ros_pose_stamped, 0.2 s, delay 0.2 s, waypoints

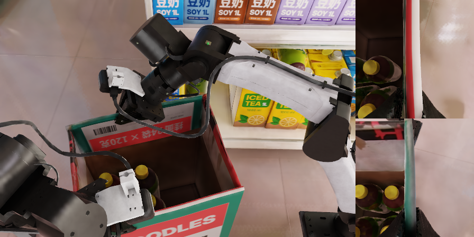R 122 120 397, -20 70 -68, 96 26 -2, 10. L -92 76 386, 16 -54 -83, -96 -27 -2, 15. Camera -267 -15 925, 60 2 -80, 4 -100 0
right_pose: {position: {x: 0.1224, y: 0.1202, z: 0.3972}, orientation: {x: -0.558, y: -0.727, z: -0.237, w: 0.323}}
right_gripper: {position: 0.0098}
left_pose: {position: {x: -0.0921, y: 0.0764, z: 0.3863}, orientation: {x: 0.759, y: -0.580, z: 0.240, w: 0.172}}
left_gripper: {position: 0.0151}

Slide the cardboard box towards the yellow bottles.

right_pose: {position: {x: 0.1241, y: 0.1194, z: 0.4270}, orientation: {x: -0.553, y: -0.714, z: -0.270, w: 0.333}}
right_gripper: {position: 0.0000}
left_pose: {position: {x: -0.0909, y: 0.0849, z: 0.4175}, orientation: {x: 0.738, y: -0.585, z: 0.254, w: 0.222}}
left_gripper: {position: 0.0000}
